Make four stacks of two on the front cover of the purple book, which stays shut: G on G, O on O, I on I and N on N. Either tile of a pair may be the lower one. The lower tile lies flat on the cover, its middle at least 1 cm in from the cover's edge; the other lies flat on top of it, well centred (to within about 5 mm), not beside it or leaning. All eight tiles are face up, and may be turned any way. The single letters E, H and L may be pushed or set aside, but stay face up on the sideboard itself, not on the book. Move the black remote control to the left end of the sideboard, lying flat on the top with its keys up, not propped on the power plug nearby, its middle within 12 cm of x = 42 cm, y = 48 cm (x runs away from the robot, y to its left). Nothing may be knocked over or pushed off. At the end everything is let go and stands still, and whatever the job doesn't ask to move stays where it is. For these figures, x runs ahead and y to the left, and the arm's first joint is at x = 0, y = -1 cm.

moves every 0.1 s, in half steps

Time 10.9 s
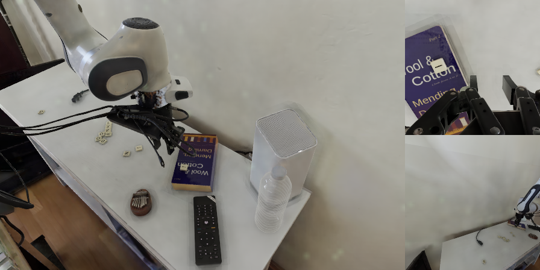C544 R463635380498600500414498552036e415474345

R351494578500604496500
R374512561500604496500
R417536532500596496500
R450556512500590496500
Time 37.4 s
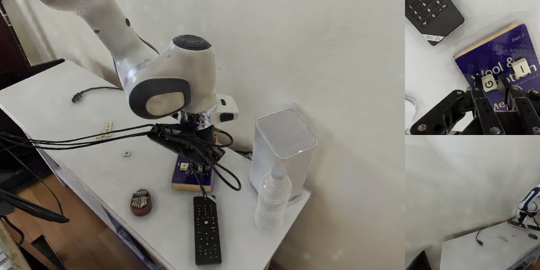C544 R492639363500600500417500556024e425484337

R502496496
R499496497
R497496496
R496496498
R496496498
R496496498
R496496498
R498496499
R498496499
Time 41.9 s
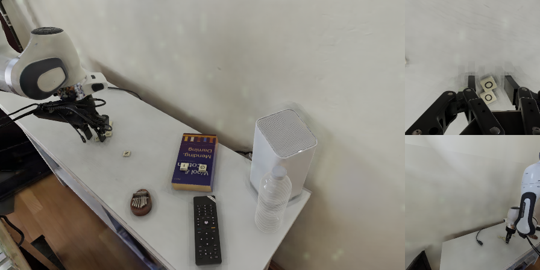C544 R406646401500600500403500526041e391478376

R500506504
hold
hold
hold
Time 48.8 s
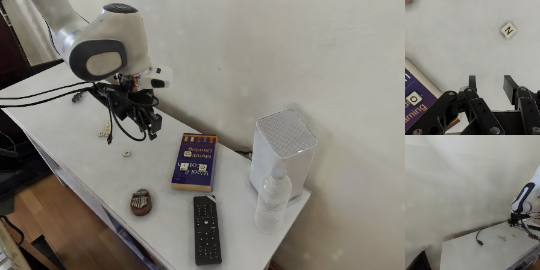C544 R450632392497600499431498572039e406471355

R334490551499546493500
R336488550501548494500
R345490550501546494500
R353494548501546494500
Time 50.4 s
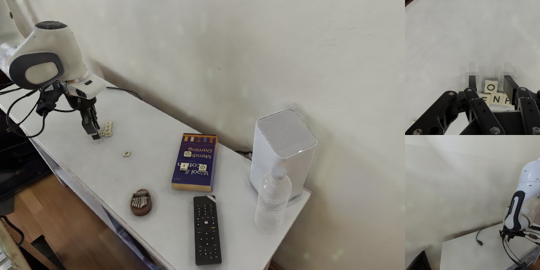C544 R405645406498600498470501595039e387477378

R509514509504506497500
R508514507502506496500
R508514507502504496500
R505510503
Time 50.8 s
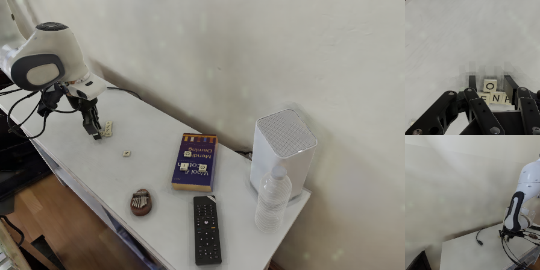C544 R406646407499600499472500596039e387478378

R504506502
hold
hold
hold
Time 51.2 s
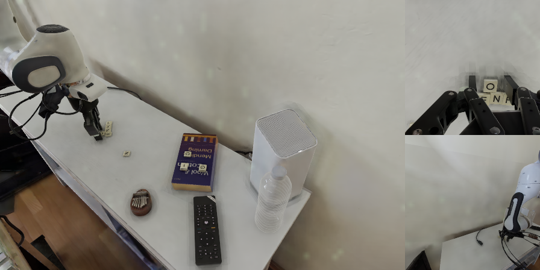C544 R407647407500600500473500596039e388479379

hold
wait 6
R500496500500500500461
R501496498500500500461
R501496498500500500463
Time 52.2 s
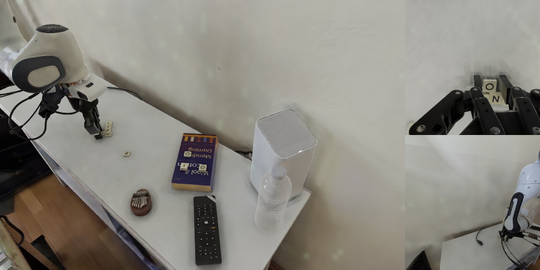C544 R406647408500600500473500596022e388479379

R501496498500500500473
R501484498500500500482
R499470497500500500482
R509438491500492500482
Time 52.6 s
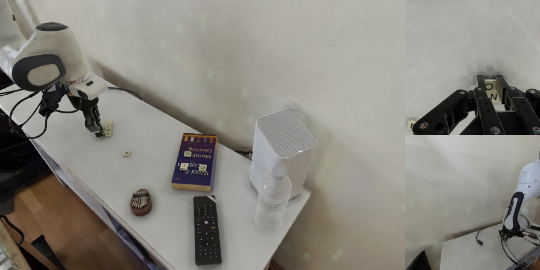C544 R407645409501600501473500596018e387477378

R516410484499482502490
R550406466496466503490
R580410448496454503490
R620438429496444503490
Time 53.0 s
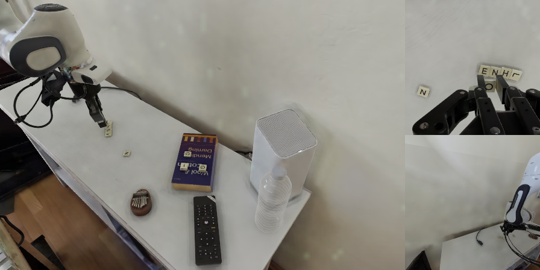C544 R416634407502600501459500591018e387469370

R646466415497440505490
R661488408497434505490
R666500412497430505490
R665504426498426504490
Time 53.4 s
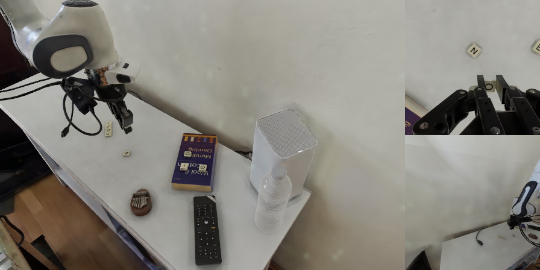C544 R440629392502600500433501574018e398466358

R664508436498424504490
R658516444500424504490
R655522450499426506490
R641526454499430506490
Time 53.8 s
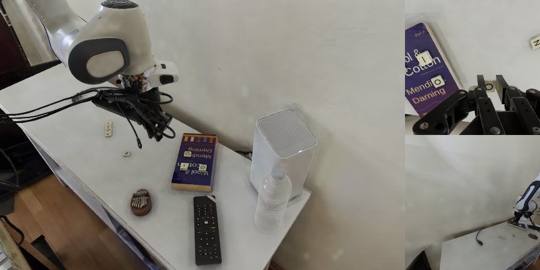C544 R463628381502600500412502547017e409469347

R631530460500434504490
R608538472500440504490
R588546480500446504490
R558554493500460504490
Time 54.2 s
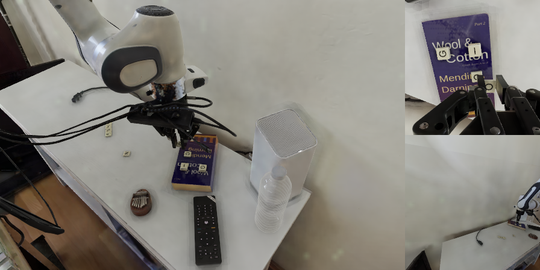C544 R479630375502600499402502521017e417474340

R536560501502472505490
R517556507502482505490
R509548509502488505490
R508534507501492503490
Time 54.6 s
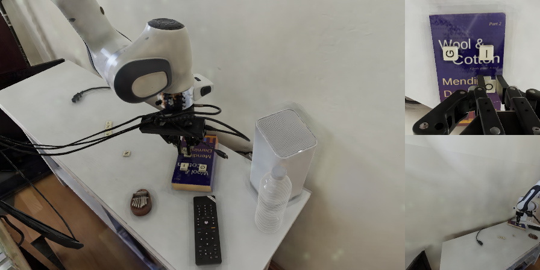C544 R481635374500600499401500514017e420479340

R510524507501492503490
R509518505502494501490
R509516505502494501490
R507516504502494501490
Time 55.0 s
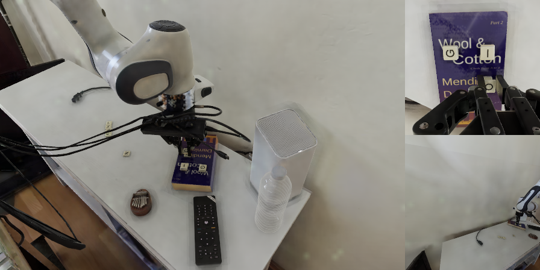C544 R481636375500600499401500514017e421480340

R507516504502494501490
R507514504
R506512501
R504506500
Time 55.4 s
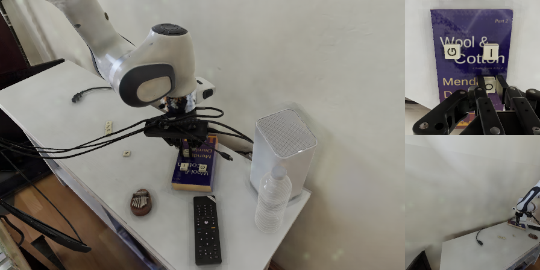C544 R482638375500600500401500511017e422482340

hold
hold
R497496501
R497496501
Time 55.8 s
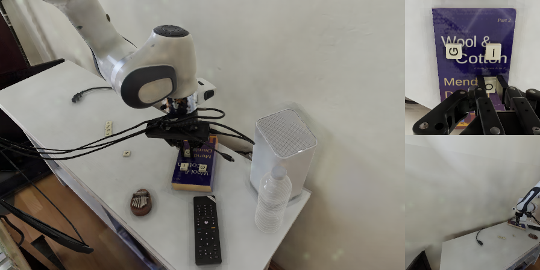C544 R483638375500600500401500511017e423482339

R496496498
R496496498
R496496498
R496496498
R496496498
R496498498
R496496498499500502519
R496496498499500502519
R496496498499500502519
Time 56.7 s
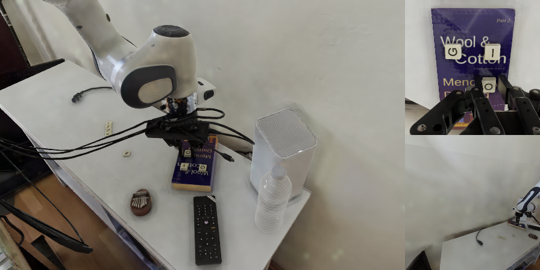C544 R482638375500600500401500511029e423482339

R498496499500500500511
R500482500
R497470501
R470460513500496500500
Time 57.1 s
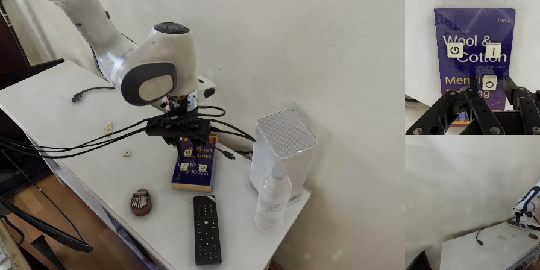C544 R483636376500600500401500511036e422481339

R440454522500494500500
R390464543499490502500
R353472557500486500500
R328482570499486497500
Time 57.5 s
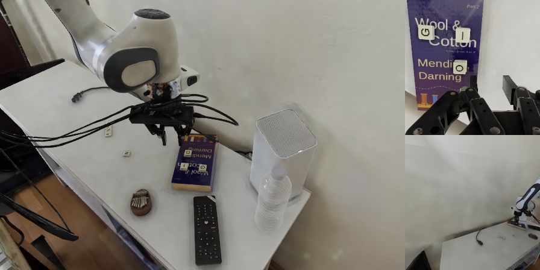C544 R469632382498600500400498504036e416475343

R319488575502486496500
R318490572500484496500
R325490567500484496500
R334490563501484494500
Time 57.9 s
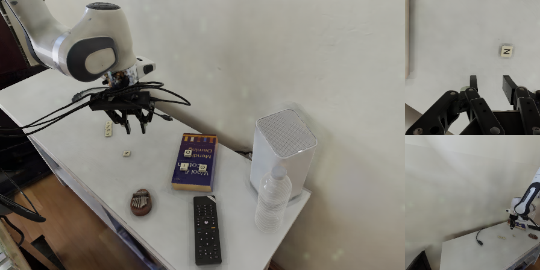C544 R441632395497600498400497493036e407470353

R340490564503486495500
R363508556503486495500
R382528550505488496500
R423552533505490496500
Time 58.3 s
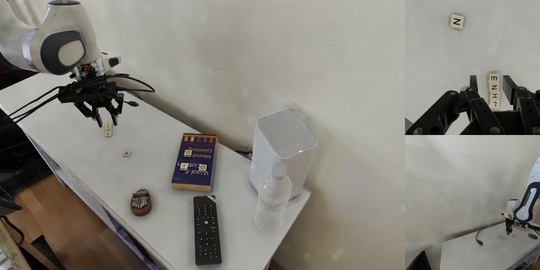C544 R418633404498600498401498483036e397468362

R455574521505490496500
R485580510504494497500
R503580506
R513564509
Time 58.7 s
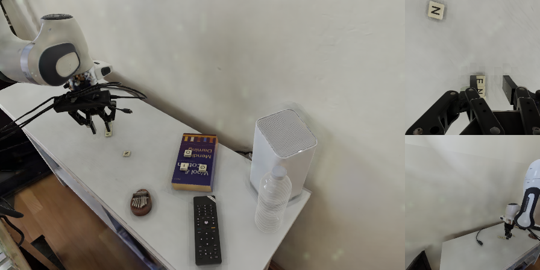C544 R412641404498600498402498479036e395474370

R517550514505502496500
R516534516505502496500
R512524516505502496500
R510518515505502496500
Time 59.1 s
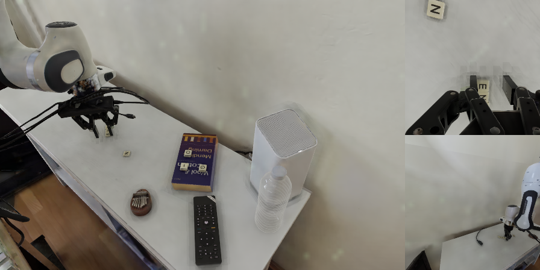C544 R413645405499600498402498478036e397477372

R511514513504504497500
R511514513504504497500
R511514513504504497500
R509514509
